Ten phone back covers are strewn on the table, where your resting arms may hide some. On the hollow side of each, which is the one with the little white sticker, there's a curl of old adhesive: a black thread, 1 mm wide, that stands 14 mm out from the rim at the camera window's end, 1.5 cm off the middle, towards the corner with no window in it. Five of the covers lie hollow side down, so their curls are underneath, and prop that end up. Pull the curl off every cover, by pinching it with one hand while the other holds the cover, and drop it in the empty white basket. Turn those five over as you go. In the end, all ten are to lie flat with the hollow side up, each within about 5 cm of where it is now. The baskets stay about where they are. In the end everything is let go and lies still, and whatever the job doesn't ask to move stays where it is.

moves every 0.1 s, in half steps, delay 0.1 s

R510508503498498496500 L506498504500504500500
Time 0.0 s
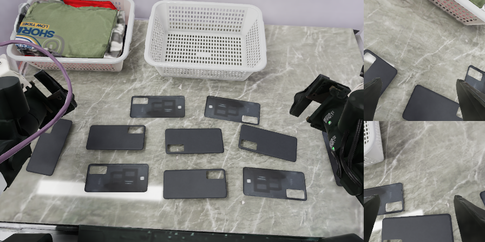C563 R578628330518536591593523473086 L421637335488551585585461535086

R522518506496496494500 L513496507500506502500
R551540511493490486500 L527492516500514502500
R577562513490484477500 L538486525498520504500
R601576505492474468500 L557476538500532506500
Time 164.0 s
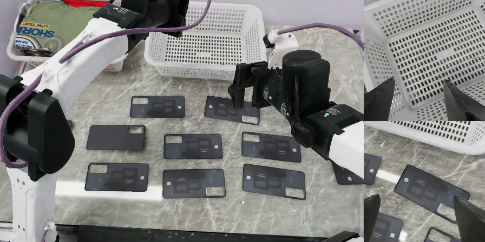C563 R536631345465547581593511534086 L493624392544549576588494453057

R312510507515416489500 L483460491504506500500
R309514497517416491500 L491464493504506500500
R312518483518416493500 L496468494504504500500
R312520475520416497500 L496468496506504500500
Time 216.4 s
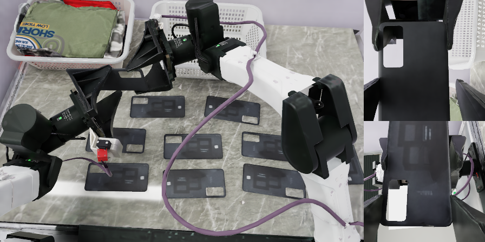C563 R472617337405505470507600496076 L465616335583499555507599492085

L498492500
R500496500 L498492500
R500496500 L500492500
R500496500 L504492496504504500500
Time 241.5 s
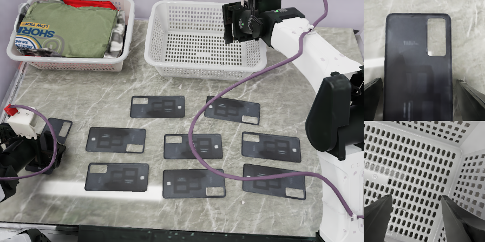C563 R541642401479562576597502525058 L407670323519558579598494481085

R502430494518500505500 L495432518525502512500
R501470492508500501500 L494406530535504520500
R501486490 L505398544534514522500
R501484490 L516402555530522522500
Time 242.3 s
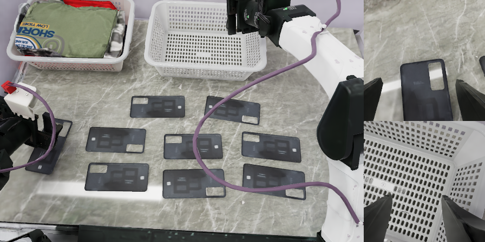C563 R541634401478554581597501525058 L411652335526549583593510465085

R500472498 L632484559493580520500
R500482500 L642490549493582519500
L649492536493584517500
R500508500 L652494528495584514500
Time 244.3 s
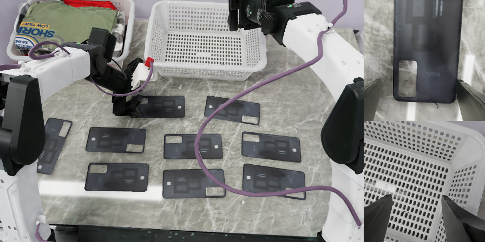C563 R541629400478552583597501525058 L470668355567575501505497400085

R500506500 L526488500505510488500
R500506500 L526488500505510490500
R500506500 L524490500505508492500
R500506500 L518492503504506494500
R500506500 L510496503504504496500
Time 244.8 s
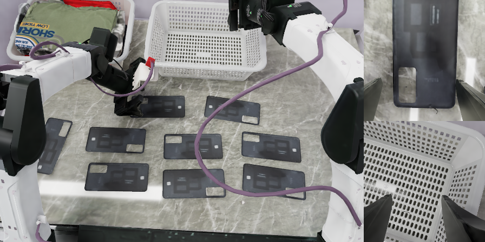C563 R541629400478552583597501525058 L473667354569572499501498400085

R500506500 L502498506
R500504500 L498500504
L498500504
L496500504
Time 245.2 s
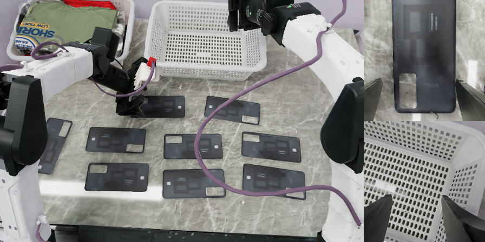C563 R541630400478552582597501525058 L474667354570571499499499400085

L496502502
hold
hold
hold
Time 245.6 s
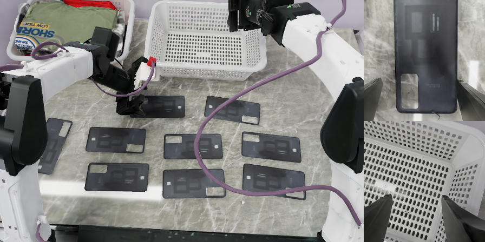C563 R541630400478552582597501525058 L474666355571571499499500400085

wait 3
L498504496
L498506496
L497510492496498502500
L495514490
L495516488494498502500
L495516488494498502500
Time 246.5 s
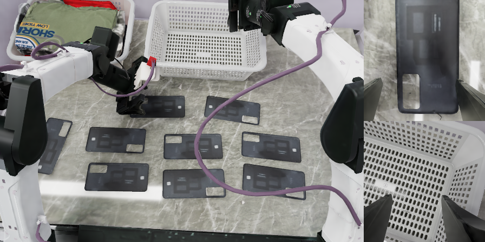C563 R541630400478552582597501525058 L474666355571571500499500400085

L495514488494498502500
L495514490494498502500
L495514488494498502500
L495512490
L497510492
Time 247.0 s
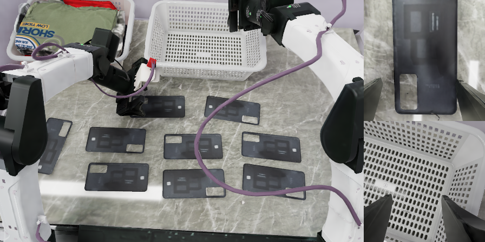C563 R541630400478552582597501525058 L474667354570571499499499400085

L498504498
hold
hold
hold
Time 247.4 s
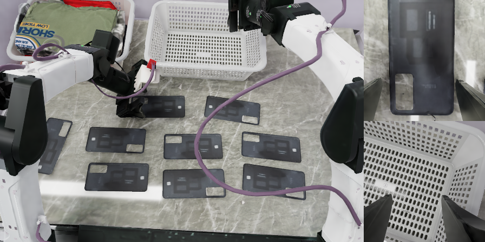C563 R541630400478552582597501525058 L474668354570571498500498400085

L498504500
L498506500
L498512498498500502500
L498516498496500502500
L498518496
L500516498
L500506500
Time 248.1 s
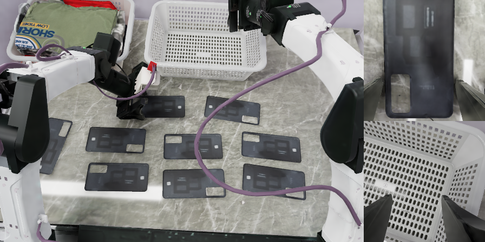C563 R541630400478552582597501525058 L474671353570572497500495400085

L500506500
L500506500
L500506500
L500506500
L500506500
L500506500
L500506500
L500506498
L498506498
L498506498
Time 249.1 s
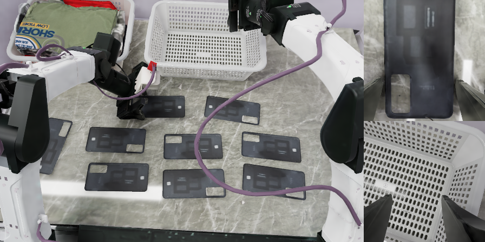C563 R541630400478552582597501525058 L474671353570571497501495400085

L498506498
L498506498
R485498491500494500500 L498506498
R473496480500488500500 L498506498
R445492454502472500528 L498506498498502502478
R421488427502458498528 L498506498498502502478
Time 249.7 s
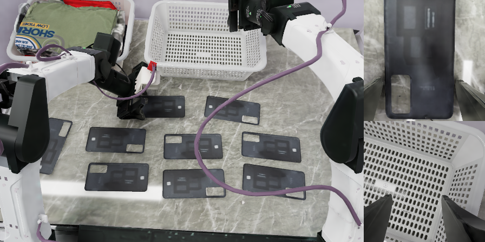C563 R541631400477552582597501526062 L474671353570571497501495400082

R390482391506438498520 L498504498498502502483
R367456375514424499500 L498502500500502502488
R365446369520416503500 L498496498500502502488
R371448370524412504500 L498490498500502502488
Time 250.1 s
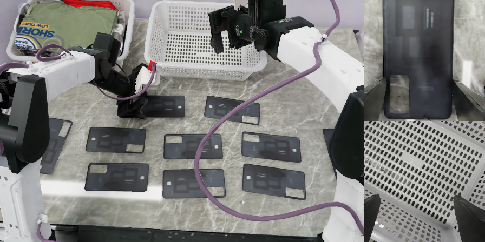C563 R528634386460557572588501548086 L474671353570571497501495400075

R385466373524412504500 L499484492500506502490
R393486371522410504500 L501478486500510502490
R401502374522410506500 L503480480500514502490
R405510376525410510500 L504482474498516502490
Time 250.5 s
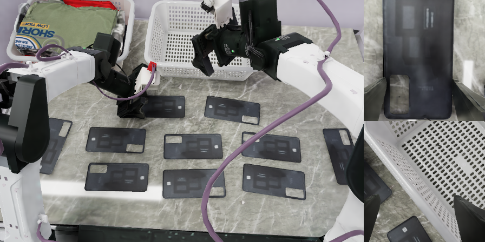C563 R513632369435552555564499577086 L474671353570571496499496400075

R418530389527412516500 L506488474498514502490
R429546401527414520500 L508496473496512502490
R449560423528424522500 L506500476496510502490
R462572444526436522500 L506504478494508502490
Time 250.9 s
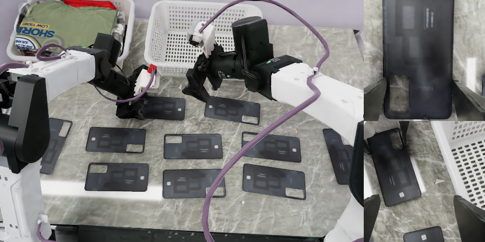C563 R503639356416545531533495594086 L474670352570571495495498400075

R477576461519452517500 L506504478494506502490
R488574471511466513500 L506504478494506502490
R497540478509476509500 L506504478494504502490
R499514484509484509500 L506504478494504502490
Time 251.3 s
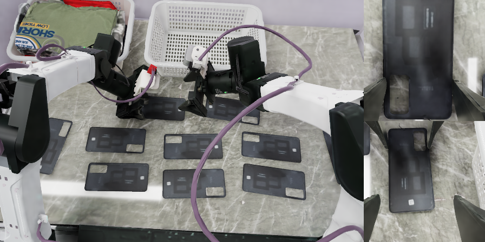C563 R499650351409538516514490599086 L474670352570571494494498400075

R499506484504488506500 L504504478494504502490
R499510480502490504500 L504504476492504503490
R501514478498490504500 L504504476492504503490
R502516478498490502500 L504504476492504503490
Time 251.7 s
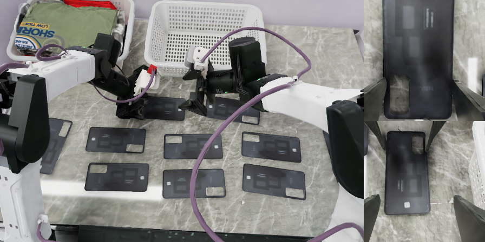C563 R499649352408535516511486598086 L474670352570571494494498400075

R503514480496492502500 L506504478494504502490
R503512488 L506504478494504502490
R504508494 L504504478494504502490
R502506498 L504504476492504503490
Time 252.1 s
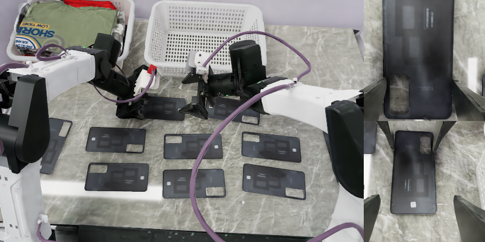C563 R499650350407534512508487599086 L474670352570571494494498400075

R502506498 L504504476492504503490
R500504500 L504504476492504503490
L506504478494504502490
L506504478494504502490
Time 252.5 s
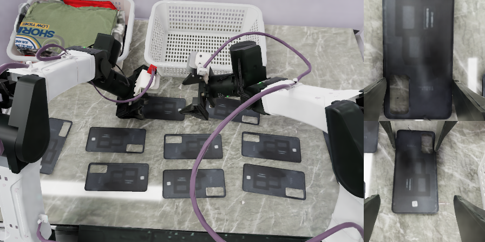C563 R499651349406534511507487599086 L474670352570571494494498400075

L504504478494504502490
L504504476492504503490
L504504476492504503490
L504500476492504503490
L506496478494504502490
L506490478494504502490
L504482478494504502490
L504480478494504502490
L504476478494504502490
L504480478494504502490
L507484480494504502490
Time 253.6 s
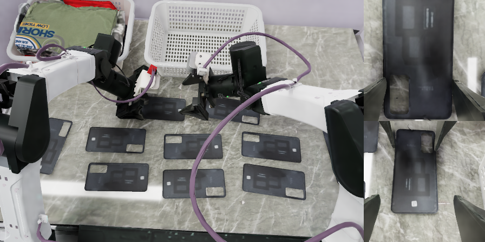C563 R499651349407534511507488599086 L474670351570571494493498400075

L505490482494504502490
L505496482494504502490
L505498482494504502490
L505500482494504502490
L505500482494504502514
L505500482494504502511
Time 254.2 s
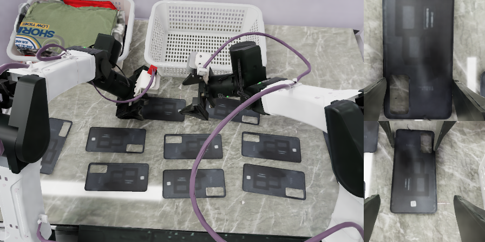C563 R499651349407534511507488599086 L474670351570571494493498400076

L505500482494504502510
L505500482494504502500
L505500482494502502500
L505500482494502502500
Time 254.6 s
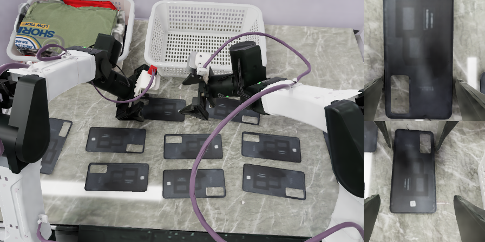C563 R499651350407534511508487599086 L474670351570571493493498400084

L503500482494502502500
L503500482494502502500
L503500482494502502500
L505496484
L505492484496502502500
L503476490502502500500
L502458496508500499500
L492434503512492493500
L486408507517484489500
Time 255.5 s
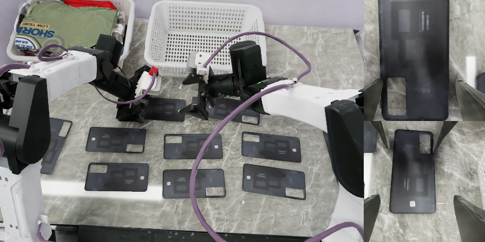C563 R499651350407534512508487599086 L475670350569572492492497400084

R484500497 L473388510521468479500
R468498494500498500500 L461372519524454470500
R438502498498498500500 L455386523522450466500
R406506498496498502500 L456404529518450463500
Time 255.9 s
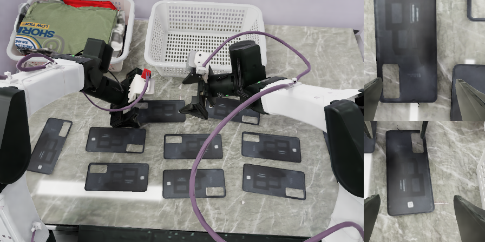C563 R498651350407534512508488599086 L470664345571571502503499400085

R396522499492500501500 L476442528510462467500
R402536501490504501500 L493472520502474472500
R436550504490506499500 L505482522500486476500
R466556506490508497500 L510486523499492480500
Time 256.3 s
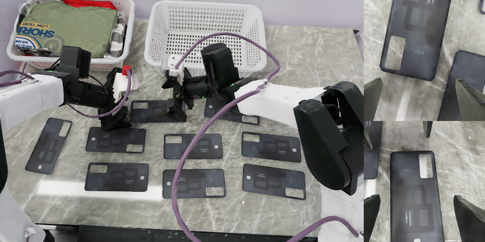C563 R483655349407536508506493600086 L464663344573566515522498402085

R486548505492506497500 L509484521499496482500
R492536505496504498500 L507484518499498484500
R490514503 L507468520505498484500
R490502503 L508458524507498483500
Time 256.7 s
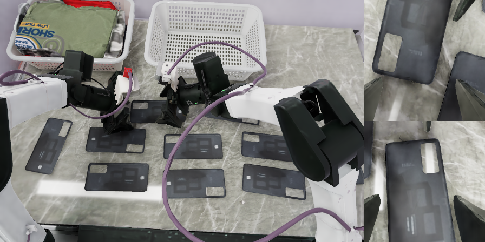C563 R482665349409540508509500600086 L464668344574566514524494403085

R488494503 L508456524509498483500
R488492503 L508456524509498483500
R490492501 L508456524509498483500
R490494501 L507458522509498485500
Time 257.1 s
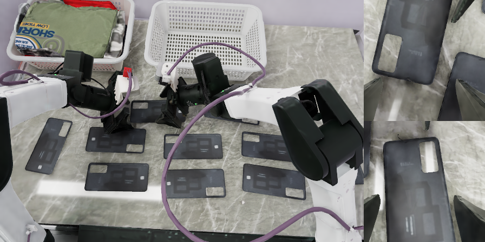C563 R482665349409540509509499600086 L464667344575565514524493403085

R490494501 L507462520509500487500
R490494499 L509468515507500491500
R492498499 L505472514508500495500
R494500496 L503480510506500498500
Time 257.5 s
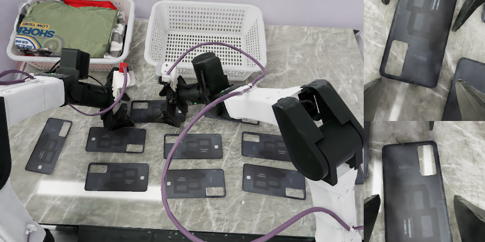C563 R481664350408538509509498600086 L465665346578560515524493403085

L500488504
R502504498 L498496502
R502502500
R502504498 L498504498
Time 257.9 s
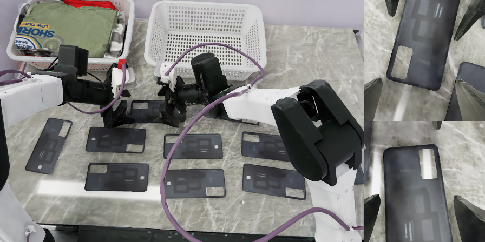C563 R480664350408538509509497600086 L465662347579559517524495403085

R502504498 L498504498
R502504498 L498504498
R502504498 L498504498
R502504498 L498504498
R502504498 L498504498
L498504498
R502504498 L498504498
R504506500496496498500 L498504498
R506508504496492498500 L498504498
R506512502496486498500 L498504498
R506506504496480498500 L500504498
R504498500498480500500 L500504498
R508494501498482502500
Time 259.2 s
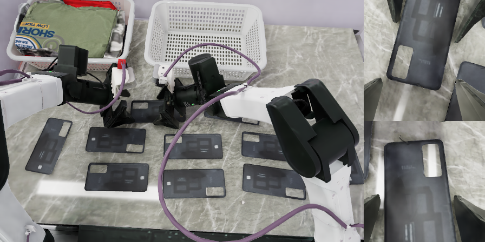C563 R480668349408540504505500600086 L465662347579559517524495403085

R510492501498486502500
R510492501500490502500 L500504498
R508492501500492502500
R508490501500494504500
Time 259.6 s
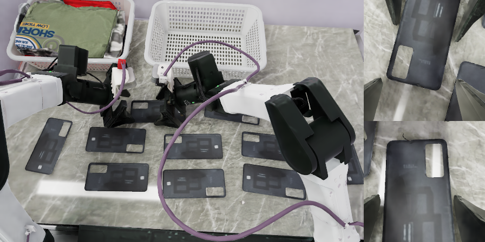C563 R480668349409540500500501600086 L465662347579559517524495403085

R506488504502496504500
R504490506
R500492504
R498492500
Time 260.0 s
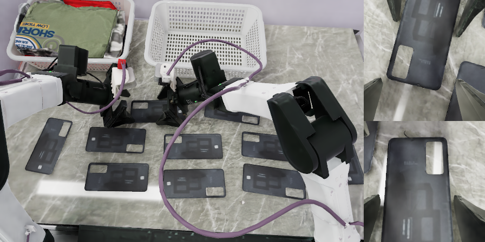C563 R481667349408539498498501600086 L465662347579559517524495403085

R498494500
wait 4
R500500500
R500502500498500500500
R500508498
R500514498496500498500
R500516496
R502520496
R500520496
R502520496
R502518496
R502518496
R500518496
R500520496
R500518496
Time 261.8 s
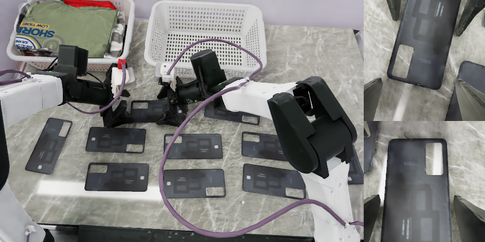C563 R481668349408539498498501600086 L465662347579559517525495403085

R500512498
R500504498
R502504500
R500504500
R500504500
R500504500
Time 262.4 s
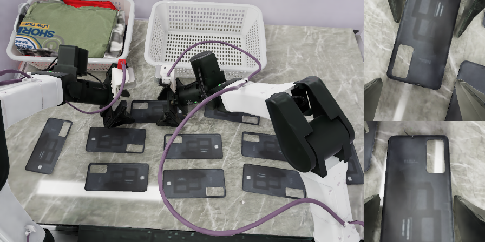C563 R481669349408539497498502600086 L465662347579559517525495403085

R502504500
R502504500
R502504498
R502504498
R502504498
R502504500 L500504498500498500500
L500506498500494500500
R502504498498500498478 L500514496502488500460
R500504498498500498478 L500512504506484498460
